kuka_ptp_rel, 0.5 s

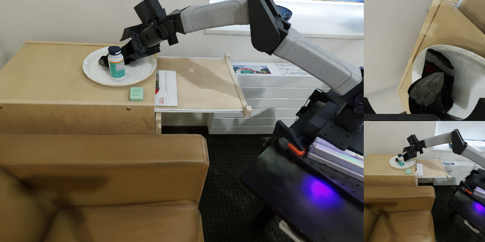R joints 21 163 142 -16 18 104, 681 253 196, 81 -1 -58, -58 2 -81, 55. Camera 18 627 598, 48 -51 -72, -68 -73 7

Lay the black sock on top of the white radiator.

PTP_REL {A1 -0.07, A2 0.17, A3 -0.95, A4 1.17, A5 -0.24, A6 -0.43}
GRIP(35.6)
